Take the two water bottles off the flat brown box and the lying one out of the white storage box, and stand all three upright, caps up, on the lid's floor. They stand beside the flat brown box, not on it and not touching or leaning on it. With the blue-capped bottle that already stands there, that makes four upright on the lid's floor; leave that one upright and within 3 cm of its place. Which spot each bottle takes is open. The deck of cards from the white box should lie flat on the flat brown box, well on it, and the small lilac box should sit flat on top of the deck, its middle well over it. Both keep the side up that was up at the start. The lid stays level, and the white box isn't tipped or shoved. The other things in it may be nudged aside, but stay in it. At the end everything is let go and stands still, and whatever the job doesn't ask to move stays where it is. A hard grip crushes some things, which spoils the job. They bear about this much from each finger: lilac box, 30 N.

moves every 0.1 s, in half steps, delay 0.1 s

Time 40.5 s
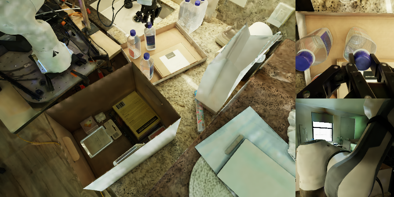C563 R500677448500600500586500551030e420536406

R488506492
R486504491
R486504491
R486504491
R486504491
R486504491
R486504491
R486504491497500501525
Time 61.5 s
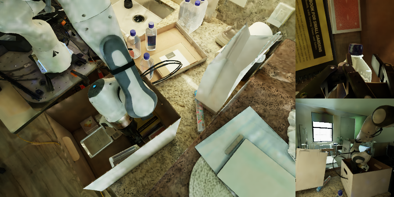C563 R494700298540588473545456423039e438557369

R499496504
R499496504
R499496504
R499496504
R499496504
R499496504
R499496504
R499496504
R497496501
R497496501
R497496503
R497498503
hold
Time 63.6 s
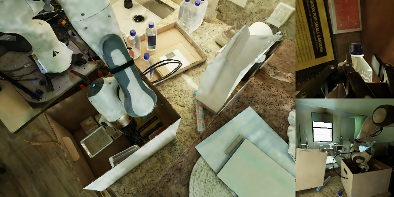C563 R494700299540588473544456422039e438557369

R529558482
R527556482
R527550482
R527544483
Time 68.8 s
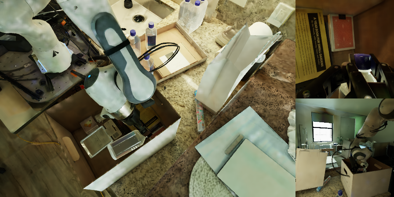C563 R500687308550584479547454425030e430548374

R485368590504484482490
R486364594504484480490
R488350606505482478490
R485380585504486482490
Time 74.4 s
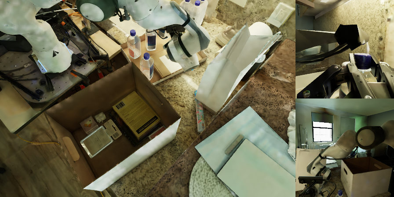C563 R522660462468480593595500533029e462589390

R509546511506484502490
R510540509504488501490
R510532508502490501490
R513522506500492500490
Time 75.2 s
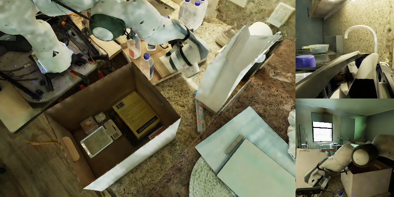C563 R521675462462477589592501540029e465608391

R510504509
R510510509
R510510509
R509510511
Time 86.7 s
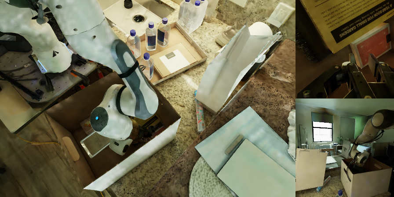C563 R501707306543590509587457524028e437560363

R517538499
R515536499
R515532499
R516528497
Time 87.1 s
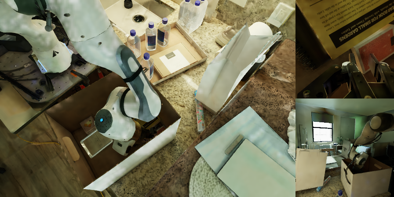C563 R503712306542590509587457524028e439564362

R514526496
R514526496
R513526498
R513528500
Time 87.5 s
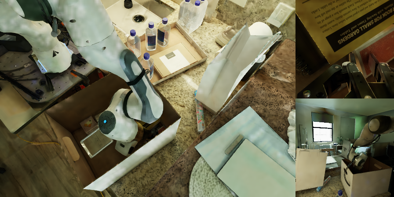C563 R505715306543590509587456524028e441567361

R515536501
R501534498
R489534494
R477534492
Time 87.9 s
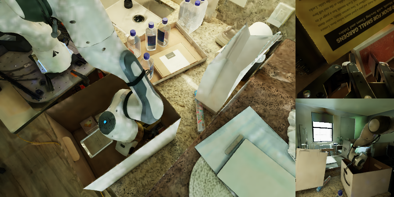C563 R505715306544590508586456524028e441567361

R465532491
R458532488
R452532486500500506500
R450532486500500506500
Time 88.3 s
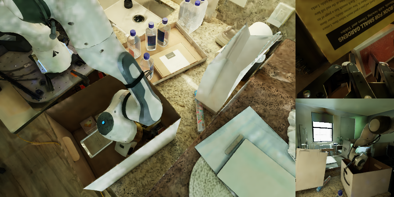C563 R505715305545589508586454524029e440567360

R451532490502500507500
R452532493502500507500
R453534495501500509500
R454536498501498509500
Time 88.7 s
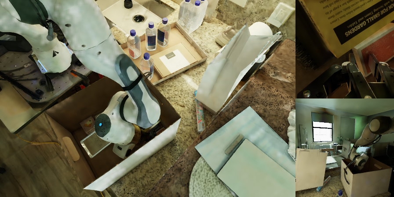C563 R503715303545589508586454524029e440567359

R454536498501498509500
R451536496501498509500
R449538496501498509500
R447538495501498509500
R445538495501498509500
R445538495501498509500
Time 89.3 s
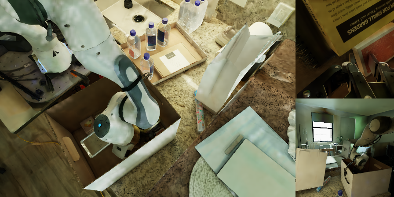C563 R503715303545589508586454524029e439567359

R443538494501498509500
R442538496501498509500
R442538496501500509500
R441538495501500509500
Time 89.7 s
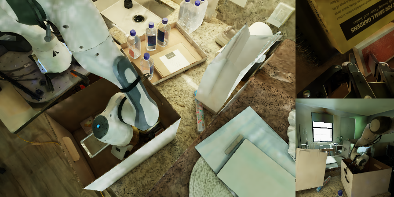C563 R502715302546589508585454524029e439567358

R439538495501500509500
R437538494501500509500
R435538493501500509500
R435538493501500511500
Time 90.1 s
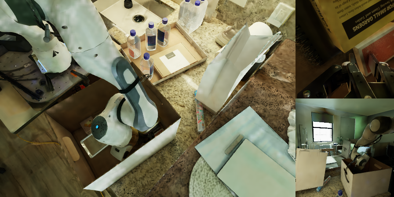C563 R502715302546588508585453524029e438567358

R433536493501500511500
R434538495501498511500
R434540495501498511500
R432536496501498511500
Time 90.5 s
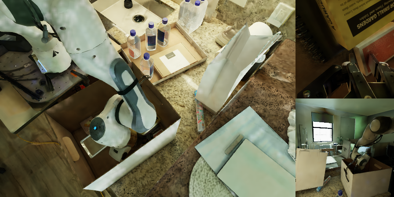C563 R501715301547588508585453524029e438567357

R430536496501498511500
R430536496501500511500
R429536498503500511500
R431534498503498511500
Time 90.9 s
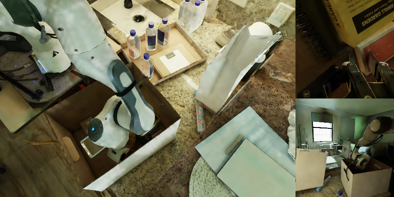C563 R499715300547588508585453524029e437567356

R430534500503498511500
R430536500503498511500
R430534500501498511500
R430534500501498511500
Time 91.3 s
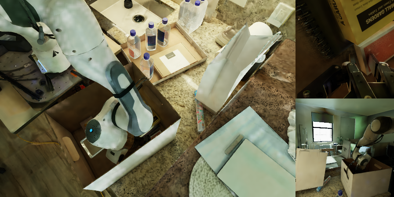C563 R498715299547588507585453523029e437567356

R432534503503498511500
R432534503503498511500
R432534503503498511500
R433534505503498511500
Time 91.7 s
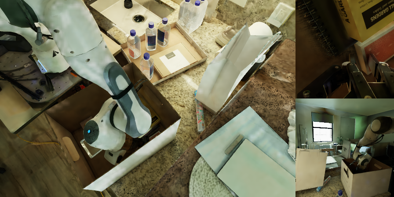C563 R497715298547588507585453523029e436567355

R437534507503496511500
R438534509503496511500
R440534510503496511500
R500500500500500500500
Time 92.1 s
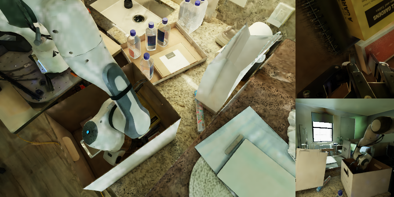C563 R496715297547588507585453523028e436566355

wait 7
R500478500500500500495
R499456502500498500495
R522452522493490496489
R541454543488480492493
R538464550490480492495
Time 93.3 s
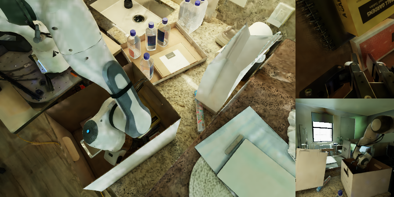C563 R498712297548587506584452526019e436565356

R545474563488476492494
R547480568485474489494
R538482559486478491495
R541482560484476491490
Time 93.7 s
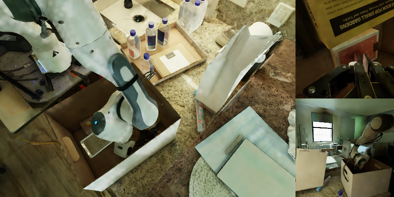C563 R507710305552585507577449539010e437564359

R547482562482474490490
R538482550486478491492
R532482542488482492500
R529482533490484492500
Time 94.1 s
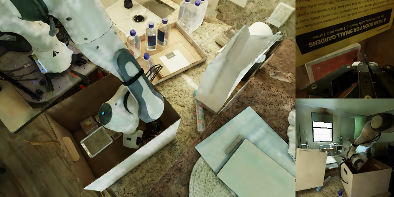C563 R514710313556583507569449552000e439564360

R518484521491488495500
R510484509494494498500
R503496503
R500506500
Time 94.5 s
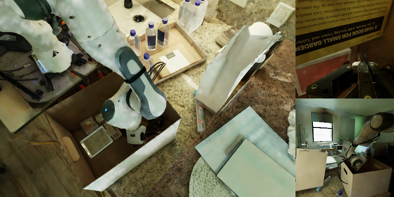C563 R517710316557581508565449557000e439565361

R500516500
R500526500
R501530498
R501532496
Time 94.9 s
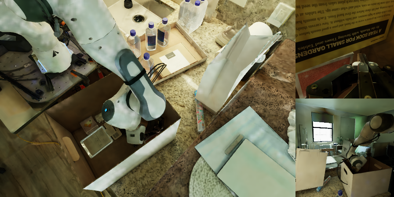C563 R517713317558581508564449557000e440566361

R502524494
R497520495
R485514487
R475504479
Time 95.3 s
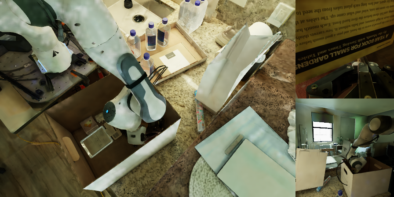C563 R517715317558581508564449557000e441568360

R464496469499504504500
R453494463497506508500
R440494459499514516500
R429494460498520525500
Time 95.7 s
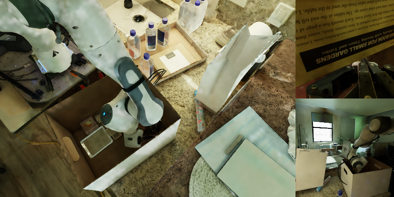C563 R512716311556583505567452556000e441568359

R422492462500526532500
R418492462499528535500
R413492465500530538500
R412492467500530538500
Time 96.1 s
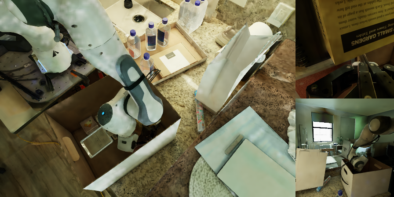C563 R504716305545589498579461548000e441568360

R412492467500532538500
R410492466498532537500
R420492474498528533500
R434494478499524527500
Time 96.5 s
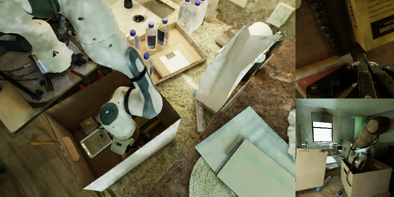C563 R492716297526596491591478535000e444567366

R444494490499518521500
R449498496499514516500
R449498502499512515500
R449498502499510515500
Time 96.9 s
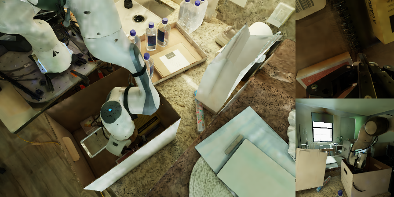C563 R487716295518598488595486529000e447567370

R448496500499510515500
R445498501498510514500
R445498501498508514500
R443498500498508514500
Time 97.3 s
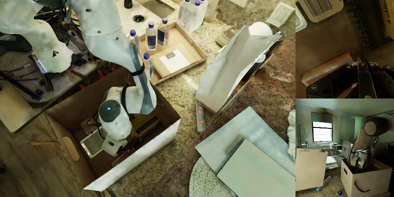C563 R481716294513598486596491526000e447567372

R444498498497508516500
R444498496495510515500
R446498497495510515500
R446498499495510515500
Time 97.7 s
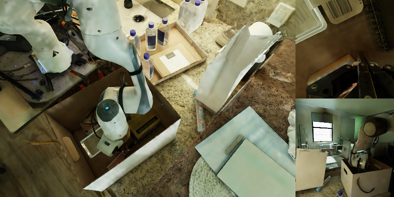C563 R474716292506598484597498523000e448567374

R444498496495508515500
R444498496495508515500
R444496496495510515500
R444496496495510515500
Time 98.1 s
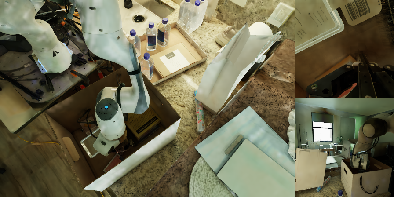C563 R468716291501598482598503520000e450568375

R446496497496510513500
R448498498496508513500
R465472505497508509500
R480446515497506508500
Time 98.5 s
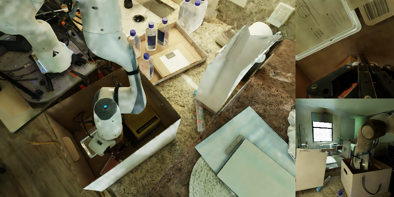C563 R462715290495598480598508517000e451569378

R493444508491518501500
R498452506489530496500
R494468500485540493500
R488480492484542492500
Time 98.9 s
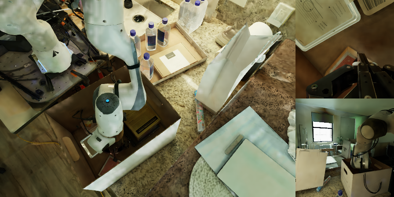C563 R463709288493596473599509507000e452568383

R484488491485534493500
R483496488485532495500
R484498486487530496500
R486500485485530495500
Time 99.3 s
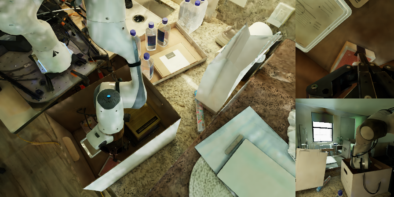C563 R463707286492594468600506493000e453568385

R490500486487526496500
R492500487487524496540
R495500484489524496540
R496500488491520497540
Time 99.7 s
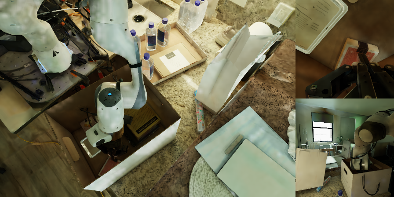C563 R462707284491593463598502481007e455571387

R497500491494514498540
R496500494496508499540
R495500496498506499540
R494498498498506499540
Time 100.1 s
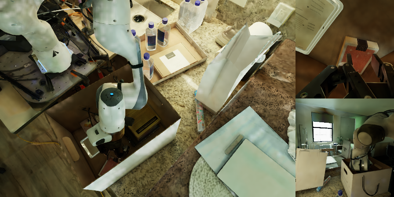C563 R462707283490592461597501477047e456573388

R494498498498506499539
R496500501498504499530
R497500501500504500521
R497500503500502500511
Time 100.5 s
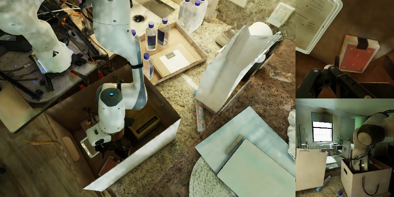C563 R461707282489591461597500475079e456573388

hold
hold
hold
hold
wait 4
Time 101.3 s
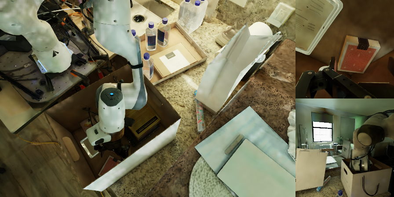C563 R461707282489591461597500474085e456573389

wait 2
R504516501504500499500
R506530502507500498500
R506534502507500498500
R506540494507500498500
R505540485
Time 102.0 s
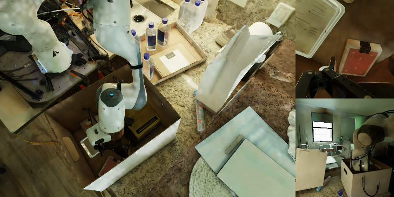C563 R460710283489592462596501474085e456574388

R507540479
R506534481
R509532480
R510530482
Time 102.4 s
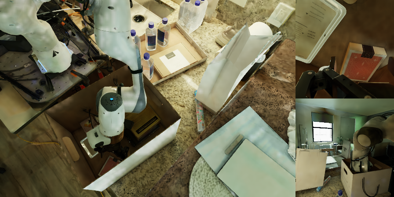C563 R460713282488592463596501473085e457576385

R510530482
R509530480
R508526482
R508520482
